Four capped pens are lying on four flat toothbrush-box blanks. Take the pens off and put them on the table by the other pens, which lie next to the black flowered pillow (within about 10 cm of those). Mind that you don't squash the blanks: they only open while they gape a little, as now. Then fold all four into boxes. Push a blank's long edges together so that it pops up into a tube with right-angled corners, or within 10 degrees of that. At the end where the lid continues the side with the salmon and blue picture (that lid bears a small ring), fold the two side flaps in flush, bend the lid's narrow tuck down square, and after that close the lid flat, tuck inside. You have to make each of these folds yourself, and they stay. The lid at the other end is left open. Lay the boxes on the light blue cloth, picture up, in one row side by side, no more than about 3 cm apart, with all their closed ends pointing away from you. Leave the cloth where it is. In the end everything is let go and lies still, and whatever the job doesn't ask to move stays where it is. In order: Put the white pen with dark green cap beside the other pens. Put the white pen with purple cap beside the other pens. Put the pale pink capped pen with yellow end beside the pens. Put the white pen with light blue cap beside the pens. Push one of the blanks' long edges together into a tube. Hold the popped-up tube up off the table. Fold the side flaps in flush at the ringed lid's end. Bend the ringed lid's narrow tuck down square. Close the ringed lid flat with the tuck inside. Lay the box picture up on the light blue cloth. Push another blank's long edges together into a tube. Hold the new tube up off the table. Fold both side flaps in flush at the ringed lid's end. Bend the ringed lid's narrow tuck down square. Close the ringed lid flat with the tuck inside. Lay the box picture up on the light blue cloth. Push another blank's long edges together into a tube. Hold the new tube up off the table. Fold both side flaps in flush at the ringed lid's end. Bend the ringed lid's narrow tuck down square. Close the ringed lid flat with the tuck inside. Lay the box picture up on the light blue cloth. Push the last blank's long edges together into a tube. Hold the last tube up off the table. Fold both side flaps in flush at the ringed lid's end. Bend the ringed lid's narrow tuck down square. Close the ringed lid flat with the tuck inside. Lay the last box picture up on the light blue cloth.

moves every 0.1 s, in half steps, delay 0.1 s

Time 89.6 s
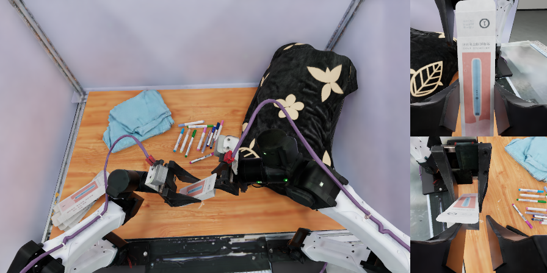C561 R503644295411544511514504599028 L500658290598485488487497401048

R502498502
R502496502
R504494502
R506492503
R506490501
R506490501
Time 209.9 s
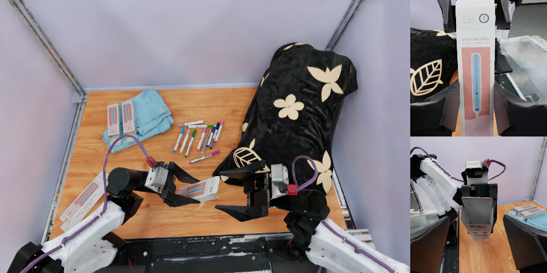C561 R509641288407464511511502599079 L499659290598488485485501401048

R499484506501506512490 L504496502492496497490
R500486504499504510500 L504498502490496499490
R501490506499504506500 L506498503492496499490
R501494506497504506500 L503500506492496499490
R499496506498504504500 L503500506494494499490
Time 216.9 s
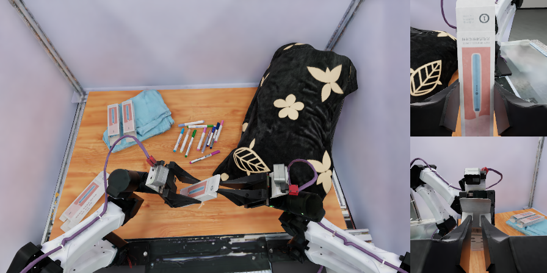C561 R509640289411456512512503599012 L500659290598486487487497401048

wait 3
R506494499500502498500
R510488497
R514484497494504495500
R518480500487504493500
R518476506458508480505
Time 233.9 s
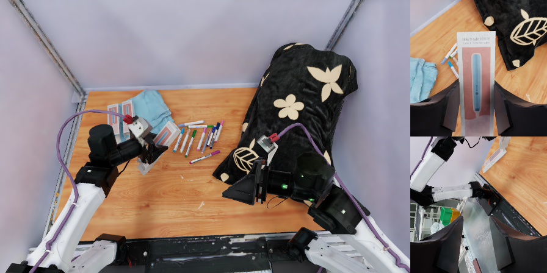C561 R514643288406523524532580551040 L465670338571531563567497426048

R509486515590498524517 L395564637465424527490
R511484511590496526510 L398566634464422523490
R511482507590494526517 L400568632462420519490
R512482505590494526510 L402570628461418515490
R510482501582494523514 L407578622461418511490
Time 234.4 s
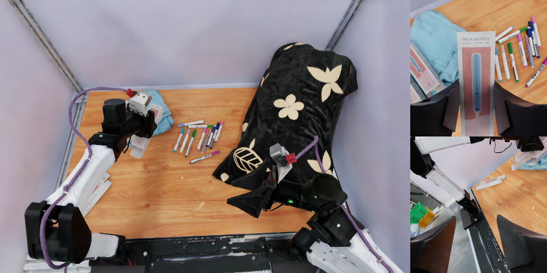C561 R517643288403498525521549585065 L449682365531556577593500463048

R510480497578492521508 L411584617459418506490
R510478495567494520510 L421590599460422502490
R510482495557494517505 L428588584462428499490
R509486493543496514505 L443580557468442497490
R507488495535498511500 L454572538474454496490
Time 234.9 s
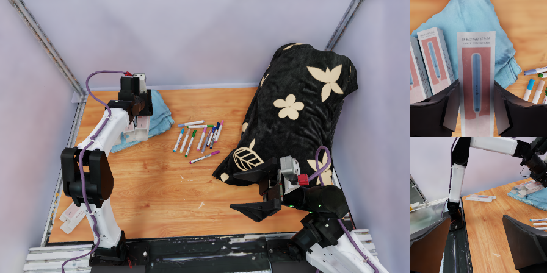C561 R518643288403480516514514598079 L436697389495572569600501506048

R504494496521500508500 L468558519482470496490
R502500498514502505500 L477546514488482497490
R502504502506502503500 L483546515492488497490
R502508504 L484546525496492498490
R501510506 L483548529498494498490
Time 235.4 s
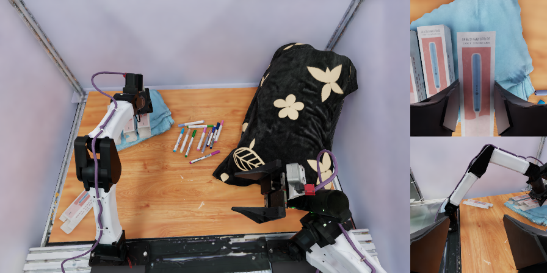C561 R519640287404475511511502599081 L432707394486578561598501520048

R501512506 L485548531
R499510506 L488536527
R499506506 L492524525
R502500504 L494510520
R502500504 L493510515
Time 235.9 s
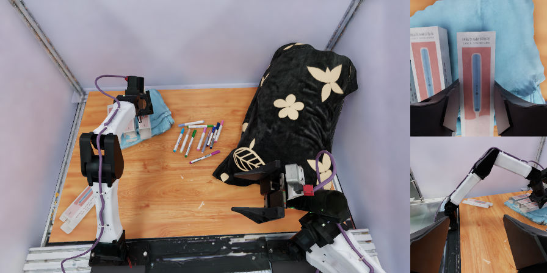C561 R519642287404475511511501599081 L431714397485579559598502521048

R500500504 L493510513
R500500504 L493512511
R500498504 L493512509
L493512509
L493510509
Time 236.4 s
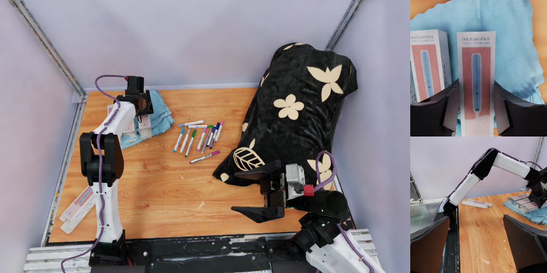C561 R519642287404475512512502599081 L431714398485578560598502522048

L495508506
L498506502
L502506496
L502504496
L502504496
L503504494
L502504496
L503504494
L503504494
L503504494
L502504496
L502504496
L502504496
L502504496
L500502496
L500502496
L500502496
L500502496
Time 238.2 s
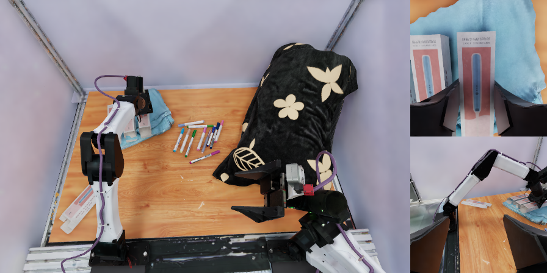C561 R519642288404475513513502599081 L430715399485578561597501523048

L500502496
hold
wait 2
L500506498
L500510498
L500512498498500500514
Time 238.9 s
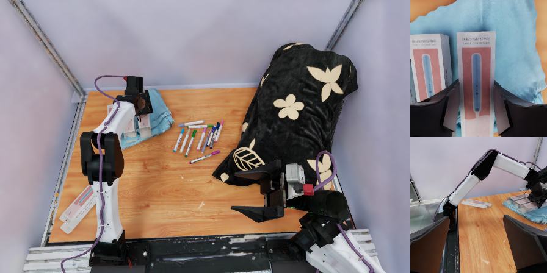C561 R519642288404475513513502599081 L430715399485578561597501523048

L502512498498500500511
L500510500500500500509
L502502504
L501494508
L501492508
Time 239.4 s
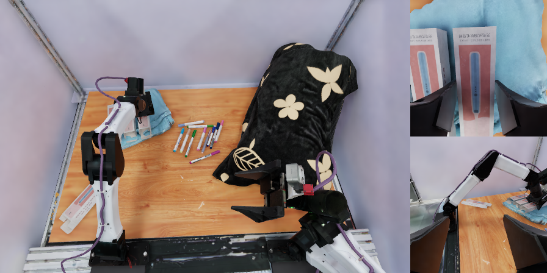C561 R519642288404475513513502599081 L430717397485580558597501523059

L504476504
L504458498
L508432483506500501500
L511410467
L513382449506500501500
L517358443508500501500
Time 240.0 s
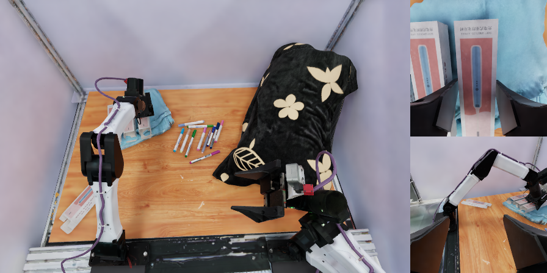C561 R519642288404475513513502599081 L430716394485581557597502523059

L515366445510502501500
L509388447508502501500
L491416425498510502500
L478432406492516501500
L457442372486528503500
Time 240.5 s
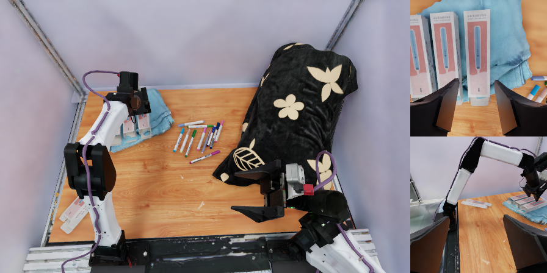C561 R519642288404475513513502599081 L431698385487580559598501521059

L439440352486538503500
L422448342486544505529
L422462342488548505529
L427486345486552505521
L432506343481556506500
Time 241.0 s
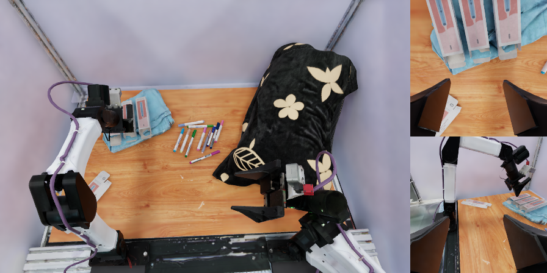C561 R519642288404475513513502599081 L417692357496586551600502505086

L431518347481558506500
L431526347483560507500
L433534350483560507500
L435542354485562509500
L445548373487560509500
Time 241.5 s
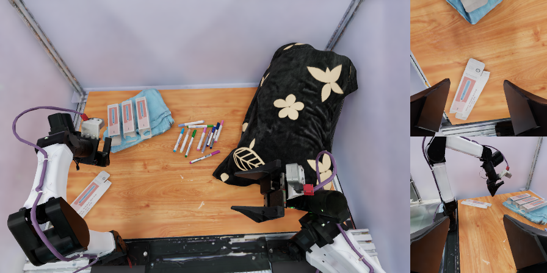C561 R519641288404475513513502599081 L400698327504592539598504480087

L454554387489558507500
L469552419493552507500
L479550442495546506500
L493540469500536504500
L495532490504528504500
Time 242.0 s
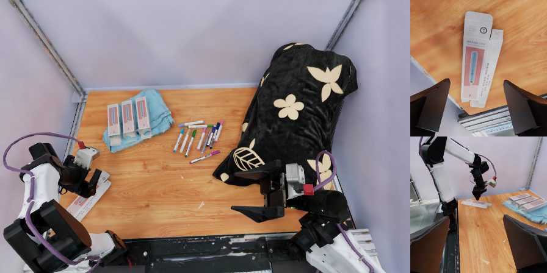C561 R519642288404475513513502599081 L391710307510596527590503457087

L498518502506520503500
L499510506506514501500
L502504504504510500500
L504502502502506498500
L506504499502506496500
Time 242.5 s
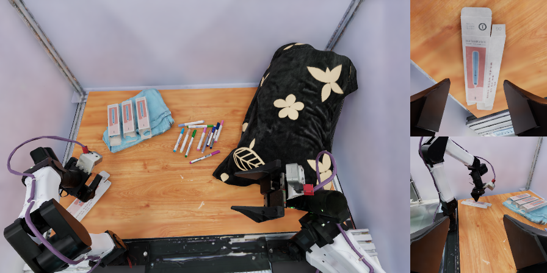C561 R519641288404475513513502599081 L389713307509596528586507450087

L508504499500504496500
L508504499
L506502499
L506502499
L504502498
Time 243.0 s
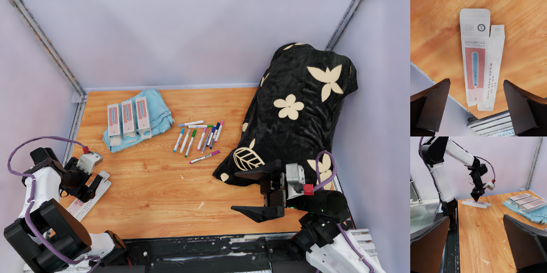C561 R519641288404475513513502599081 L390713307510595529585507448087

L504502496
L502500498
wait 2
L500506496
L500510496
L501514494
L498516496
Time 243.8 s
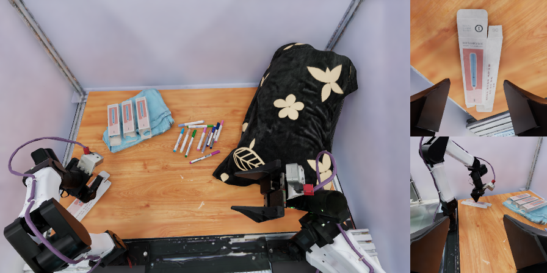C561 R519641288404475513513502599081 L390714306511595528585505448087

L494516499
L492514503
L492516505506502505500
L489516507506502505500
L489514507506500505500
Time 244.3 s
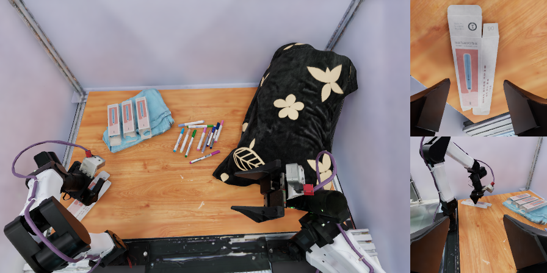C561 R519641288404475513513502599081 L391717304512596526585503448087

L489514509506500505500
L489516509506500505500
L491516509
L491516509
L489514511
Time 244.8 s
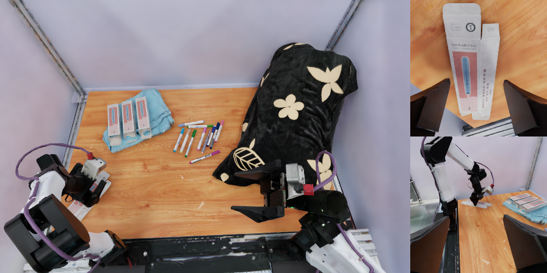C561 R519641288404475513513502599081 L391721304512596527585503448087

L489514511
L489514509
L491516509
L491514509
L491514509
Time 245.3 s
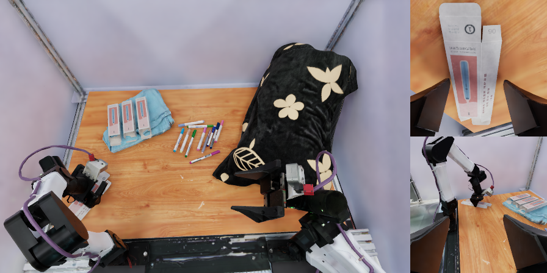C561 R519641288404475513513502599081 L391724304512596527585504448087

L491514509
L491514509
L500500500500500500500
hold
L500498500
L500496500
L500494500
L498494500
L498494500500500500482
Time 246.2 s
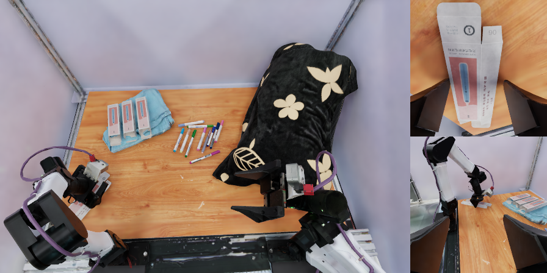C561 R519641288404475513513502599081 L391725304512596527585504448087

L498494500500500500482
L498494500500500500487
L498494502
L498494502
L498494502
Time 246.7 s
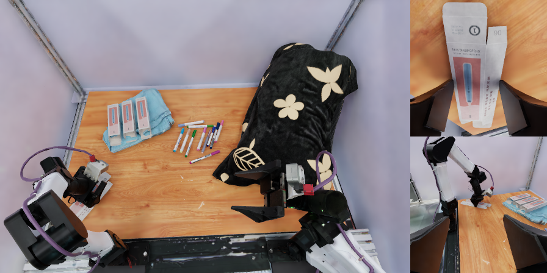C561 R519641288404475513513502599081 L391725304513596526585503448073

L498488502507500511507
L498484502514500521500
L498478502519500532500
L496478504523498538500
L487484511524498542490
L483492513524496544490
L479496512519494536490
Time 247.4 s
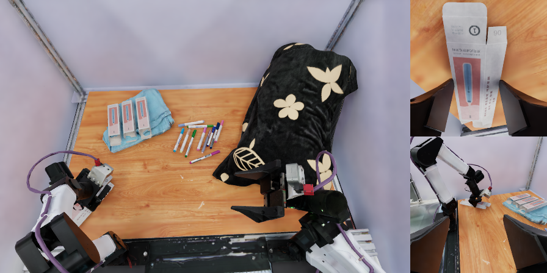C561 R519641288404475513513502599081 L394722302502594535583518447073

L477492514514494525482
L472490518510492519483
L476492516507492515487
L481494512507492513494
L485496509505494510500
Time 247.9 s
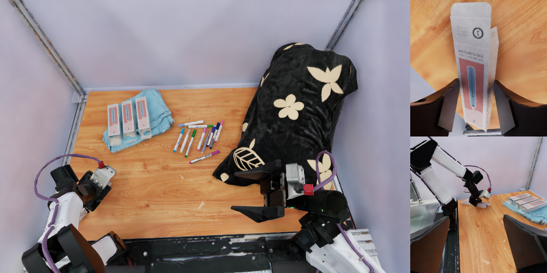C561 R519641288404475513513502599081 L393722303492591540580530448055

L487496507505496508500
L492496505503496506500
L493496505
L498498504
hold
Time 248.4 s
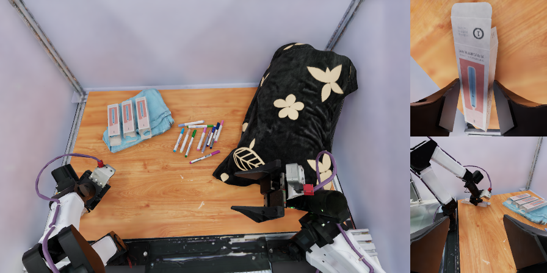C561 R519641288404475513513502599081 L391722304487590542580534451054

hold
hold
hold
L502502498503502492509
L502502498503504484509
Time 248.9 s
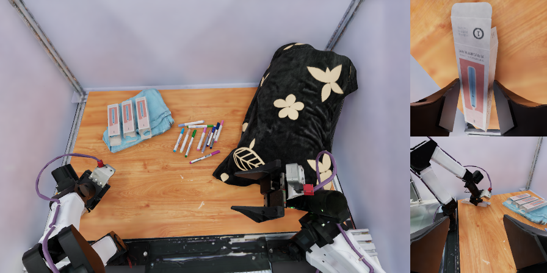C561 R519641288404475513513502599081 L391722304487590542580535452055

L502506498511508461507
L504508498517514439500
L510506503525518424500
L519502510531524416500
L533500511528526430500
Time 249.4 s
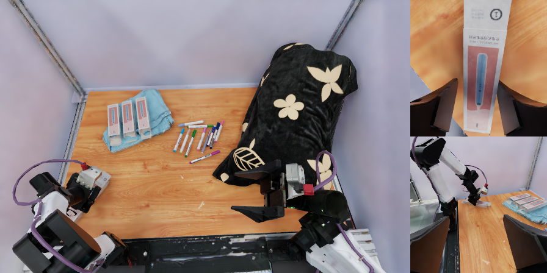C561 R519641288404475513513502599081 L387723302507587548588517456062

L539498510525524446500
L539494510517520465500
L536494505512516477500
L526492504508510483500
L518492502505506486500
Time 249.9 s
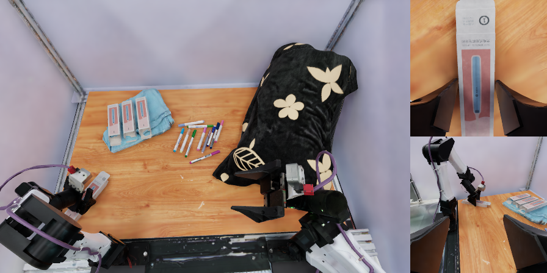C561 R519641288404475513513502599081 L389724303531578555586502449062

L516492503505504486500
L514492503505502486492
L510492503505502488492
L506492503505500492494
L504494502
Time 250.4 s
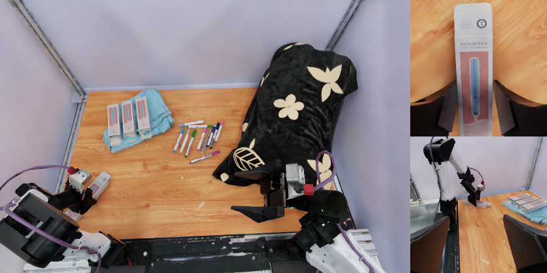C561 R519641288404475513513502599081 L391724303535575555585499447055

L502496502
hold
L496500502500500502483
L496500502500500502483
L496502500500500502488
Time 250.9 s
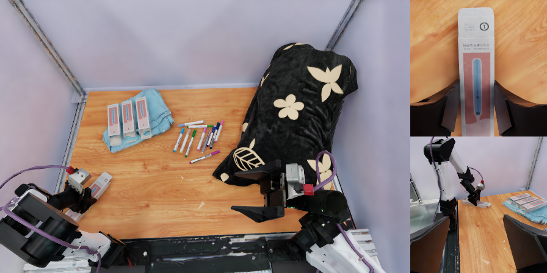C561 R519641288404475513513502599081 L392723304537574556585498447049

L498502500498500502491
L498502500498500502491
L498502500498500502491
L502482504
L505464508
L519430512504500498490
L537402515508498495490
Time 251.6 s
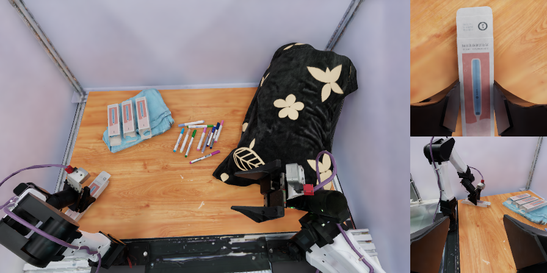C561 R519641288404475513513502599081 L391721304536574557585499447048

L571376514517498485490
L601360515526498478490
L634362510531502469490
L650368505531506465490
L665382499532512461490
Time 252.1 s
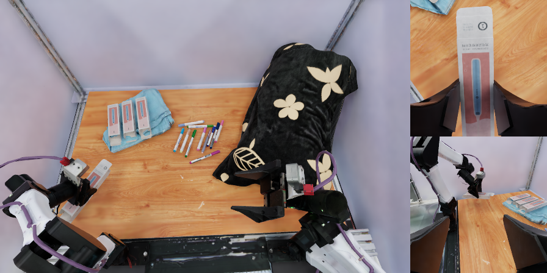C561 R519641288404475513513502599081 L402698308538564566584505446048

L671394491530516458490
L678410484526524456490
L681422476522530454490
L679434472518538451490
L673438473516544451490
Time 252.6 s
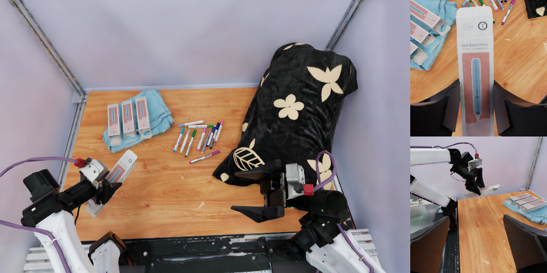C561 R519641288404475513513502599081 L434677306558542570575507434048

L665440476516550453490
L658438480516556453490
L648438485514558455490
L640440488512558457490
R496500500500500504500 L634438486512558459490
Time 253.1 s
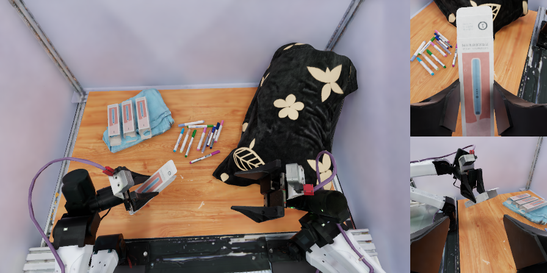C561 R519641288404475513513502599081 L467668298589518541542499409048

R492498501 L628440485514556459490
R484494505501502510500 L614446484513552461490
R475494506501502514500 L602448481513548463490
R471490509500504520500 L583448475515540465490
R471490513500508522500 L567450470517534467490
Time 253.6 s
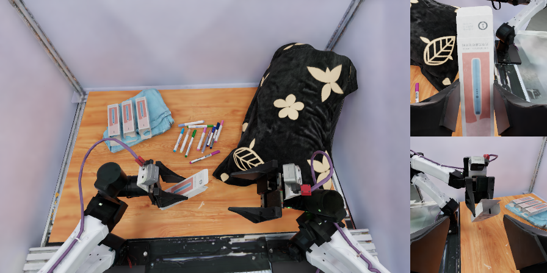C561 R516641287404472510510501600081 L491664293600500502502490401048

R475490516500510524500 L543454472517524471490
R478484516502510524500 L530462475514516475490
R485484515502510524500 L516474483512508483490
R489484513502510522500 L507480489509502487490
R495486508502508518487 L501488492505498490490
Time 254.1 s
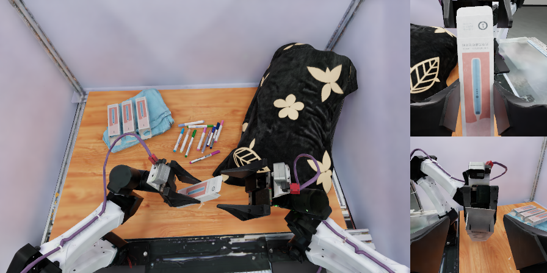C561 R510640288407464510510502599081 L499659290598489485484496401048

R499486506501506516487 L500494496503496492490
R504490504501506512490 L500498498501496494490
R506496503499506510500 L500500498500496496490
R506502501497504506500 L502502500498496496490
R506504503498504504500 L502500502498494496490
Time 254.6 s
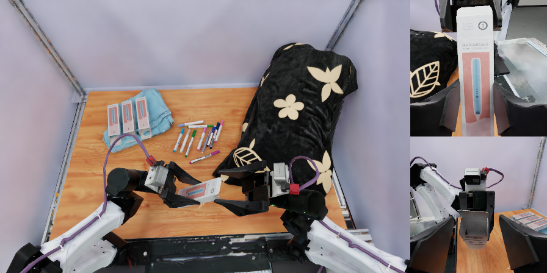C561 R509638289410458511511501599068 L499658288598487484483498401048

R504506502496504504500 L502498504498494496490
R502506502 L501498508500494498490
R502504502 L501496506
L500498504
hold
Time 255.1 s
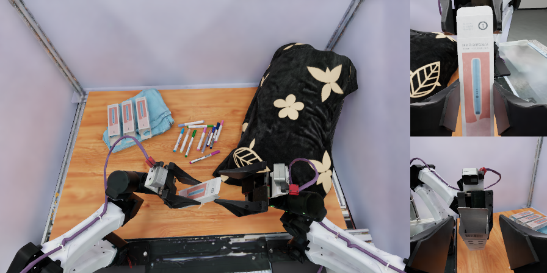C561 R509639289411457513513503599068 L499658289598486486485498401048

hold
hold
hold
hold
hold
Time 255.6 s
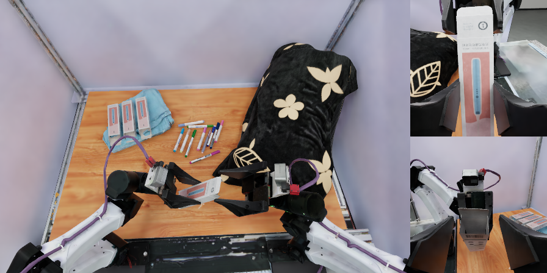C561 R509639290411457513513503599068 L499658289598486486486497401048

hold
hold
R505506494500500502500
R509510489498500504500
R507508491
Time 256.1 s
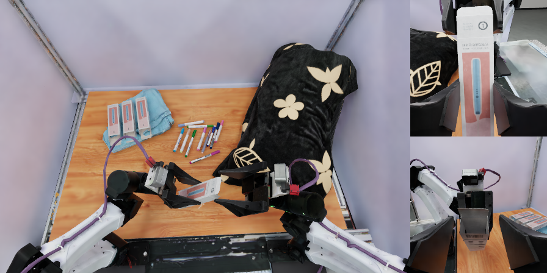C561 R509640289411457514513503599068 L499658289598486486486498401048

R507496493
R503488494
R502490496
R502492496
R502492496
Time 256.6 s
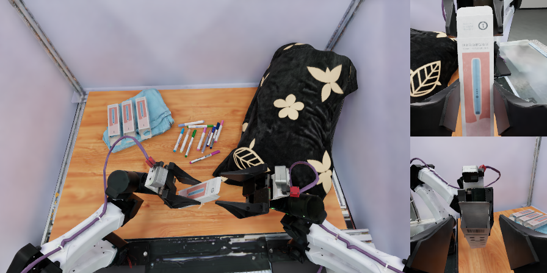C561 R510641289411457514514505599068 L499658289598486486486498401048

R500494496
R500496498
hold
hold
hold
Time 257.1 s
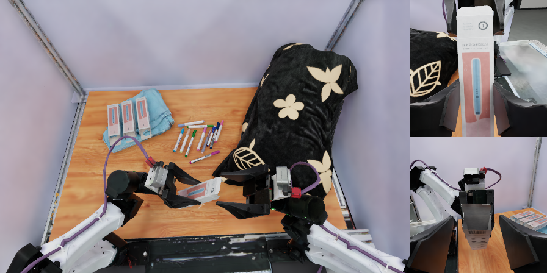C561 R510640288412455514513504599068 L499658289598486486486498401048

hold
R500500502500500500484
R500500502502498500484
R500500502502498500481
R500498500502498500491
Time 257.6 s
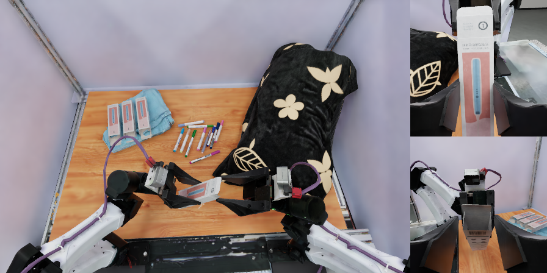C561 R510639288412455513513504599052 L499658289598486486486498401048

R498502498502498498494
R498504498
hold
hold
R498502500500500498491
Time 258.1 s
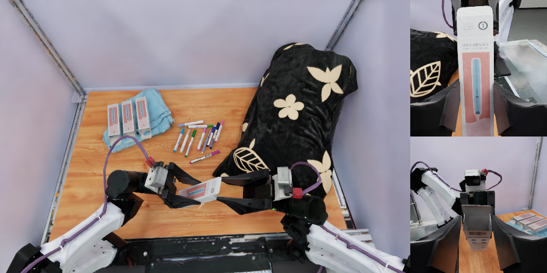C561 R510639288412454513512503599045 L499658289598486486486498401048

R500500500500500500491
R500500500500500500494
hold
hold
hold
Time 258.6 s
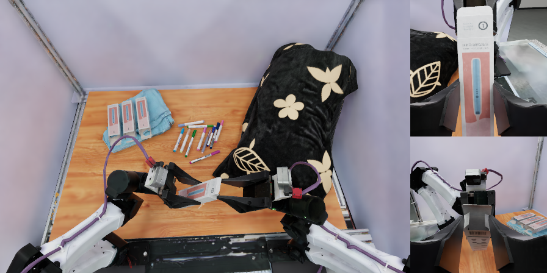C561 R510639288412455512512503599036 L499658289598486486485498401048

R498502500500500500492
R498502500500500500492
R498504500500500500486
R498504502500500500491
R498504500500502500486
R498504500500502500491
